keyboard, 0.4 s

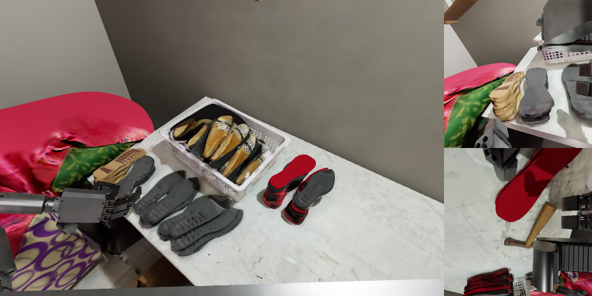R 467 626 -81, -13 91 38, 99 16 -4, 88, tips -59 -44 148, -86 -144 146, -61 -163 144, -6 -90 63. L -399 615 382, -35 48 81, 93 9 35, 129, tips -61 47 147, -95 192 126, -73 218 120, -11 105 32. Base. Camera 733, -1 72 69, 100 1 0

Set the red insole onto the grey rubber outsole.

R> a4 f17 s4 k1 z5
